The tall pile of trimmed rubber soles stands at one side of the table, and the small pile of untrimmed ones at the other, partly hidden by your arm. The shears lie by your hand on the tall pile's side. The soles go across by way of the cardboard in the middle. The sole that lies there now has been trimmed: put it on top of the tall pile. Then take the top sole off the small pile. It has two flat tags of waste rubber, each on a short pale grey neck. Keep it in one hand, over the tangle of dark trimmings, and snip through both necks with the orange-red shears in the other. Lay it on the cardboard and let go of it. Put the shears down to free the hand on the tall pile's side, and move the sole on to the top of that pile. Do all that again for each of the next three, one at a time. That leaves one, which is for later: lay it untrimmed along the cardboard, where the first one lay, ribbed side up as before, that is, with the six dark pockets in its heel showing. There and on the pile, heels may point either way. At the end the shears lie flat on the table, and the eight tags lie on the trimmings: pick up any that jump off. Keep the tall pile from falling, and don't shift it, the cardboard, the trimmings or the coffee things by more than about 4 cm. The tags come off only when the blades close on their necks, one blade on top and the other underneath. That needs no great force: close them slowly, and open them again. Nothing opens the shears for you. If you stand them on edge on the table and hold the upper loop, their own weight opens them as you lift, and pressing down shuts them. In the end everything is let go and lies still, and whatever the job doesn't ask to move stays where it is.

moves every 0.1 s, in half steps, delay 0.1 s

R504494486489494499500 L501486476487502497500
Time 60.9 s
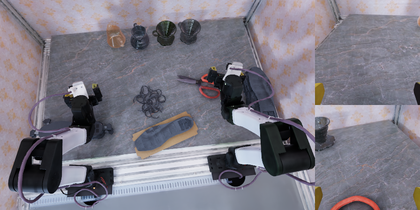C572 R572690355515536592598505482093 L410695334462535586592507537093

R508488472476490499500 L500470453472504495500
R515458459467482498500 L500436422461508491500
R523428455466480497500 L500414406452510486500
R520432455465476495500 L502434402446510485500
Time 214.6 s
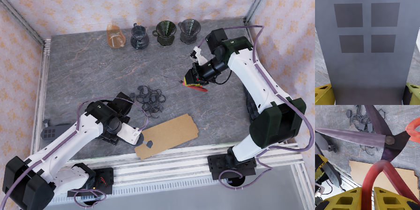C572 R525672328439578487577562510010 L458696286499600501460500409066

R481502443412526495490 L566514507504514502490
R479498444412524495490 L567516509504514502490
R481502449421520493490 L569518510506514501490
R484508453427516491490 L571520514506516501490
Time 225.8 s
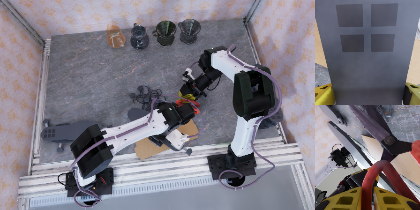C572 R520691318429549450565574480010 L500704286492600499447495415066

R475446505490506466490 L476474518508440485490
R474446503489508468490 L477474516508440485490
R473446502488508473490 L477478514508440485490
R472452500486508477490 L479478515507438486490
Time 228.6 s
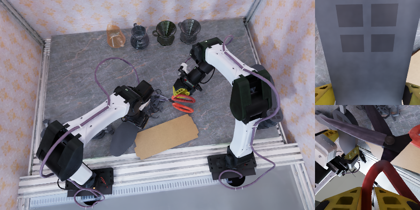C572 R514684320434556451573564475010 L470704301494600499589504455066

L548490504502500490490
L546492498501500492490
L546492498501500492490
L544492500501500492490
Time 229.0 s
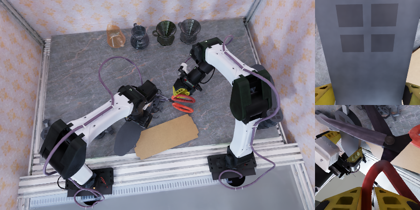C572 R514684320434556451573564475010 L474703301495600500590504456066

L534490500499498493490
L533490502499498493490
L533490499499500493490
L535492495499500493490
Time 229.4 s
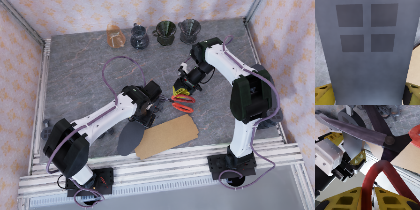C572 R514684320434556451572564476010 L477703301496600501590504456066

L533492493499502493490
L529492497499500493490
R500504497 L523492499499500493490
R500504497 L520492502499500493490
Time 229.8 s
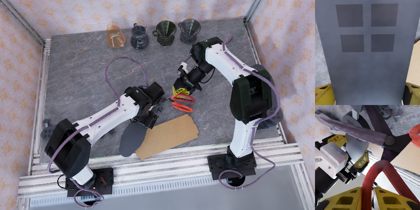C572 R514684320433556451572565476010 L479703300496600501590504456066

R502504499 L520492502498500494490
R502504499 L520492502499500493490
R502504499 L517494499
R500504497 L510496497
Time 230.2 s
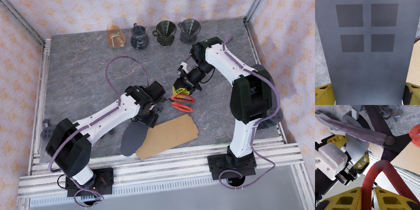C572 R514684320433556451572565476010 L481703301497600501590503457066

R500504497 L507496499
L504496502
L504498502
L501498502
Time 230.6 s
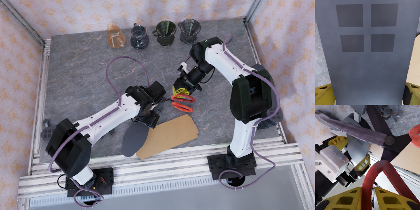C572 R514684321433556451572565476010 L482702300499600500590501456066

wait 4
R498502501501502504490 L497500500
R495502504505502512490 L496498501
R497504503504502517490 L494498502
R497506503506502523490 L491496502
R499506506512502527490 L490496503
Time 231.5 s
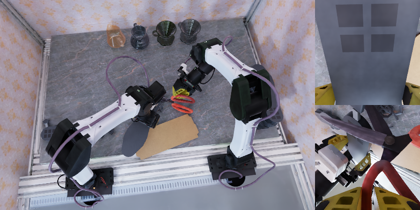C572 R514684320432554450571566474010 L482702301499600500590501457066

R501506507514502530490 L488494505
R504506507517502530490 L488492505
R507506505518500531490 L487492503
R508506504520500530490 L485492504
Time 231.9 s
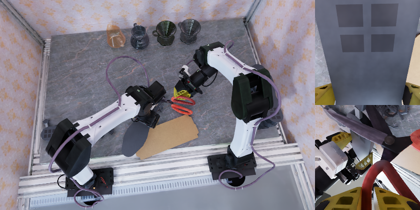C572 R515685319426546451563573473010 L482702301499600500590501457066

R510506502520500530490 L485490504
R507506502522500529490 L485490504
R507506502520500527490 L487490506
R505508503520498525490 L487490506
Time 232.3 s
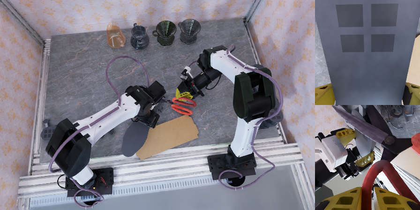C572 R517686318421539453554580475010 L481702301499600500590501457066

R507510505520498525490 L490490506
R504510505519500523490 L490492506
R504508502515500521490 L493492504
R504506502515500518490 L496494501
